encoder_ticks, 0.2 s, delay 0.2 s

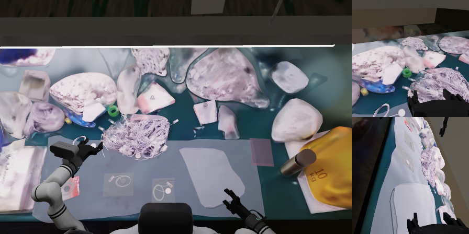R joints -43 113 -68 -96 -80 -81 11, 194 -269 115, 70 52 -49, 58 -1 82, 64. L joints -10 -113 46 114 130 91 -150, 417 324 218, 77 -23 -60, -28 -96 1, 64. Camera 24 -42 1283, 44 0 -90, -1 -100 0
1553,3329,1270,955,1138,1124,2174,64,1938,759,2572,3341,3522,3079,343,64

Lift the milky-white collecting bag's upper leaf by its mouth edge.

1529,3312,1235,1014,1160,1117,2017,64,1938,759,2572,3341,3522,3079,343,64
